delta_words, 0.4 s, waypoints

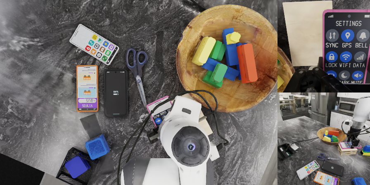R 94 827 -105, 0 100 -1, -91 0 -42, 76. Camera 972, 0 100 -1, 100 0 0

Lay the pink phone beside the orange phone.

R left 162 down 21 away 55 cw 12 close 40
